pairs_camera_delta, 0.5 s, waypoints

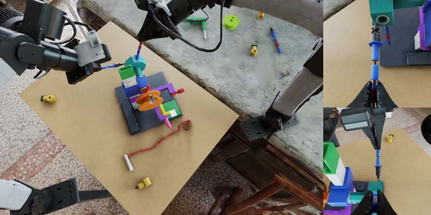R -51 -188 534, -81 46 38, -34 -88 34, 7. L -190 -116 589, 41 0 91, 33 93 -15, 7. Camera 709, -2 -37 -93

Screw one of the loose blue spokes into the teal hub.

R: position x=+0 y=+0 z=+0 rotation rx=+0.0 ry=+0.1 rz=+0.0 grip=-3 | L: position x=+4 y=+6 z=+0 rotation rx=-1.9 ry=-2.1 rz=+0.6 grip=-7
